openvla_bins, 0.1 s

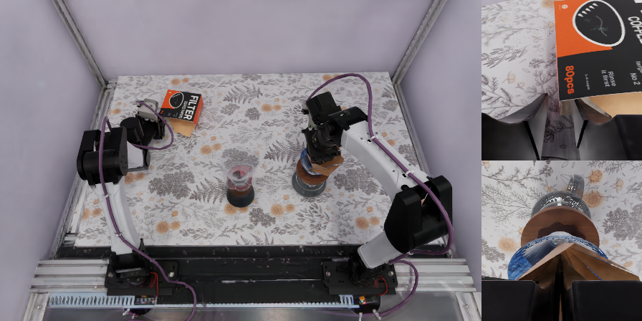R 217 2 933, -5 19 98, 98 -18 9, 0. L -296 -147 1167, 21 -72 67, 97 22 -7, 29. Camera 953, -2 -51 -86

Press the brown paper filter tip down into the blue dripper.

128 130 131 128 128 128 0 128 128 128 128 128 128 85
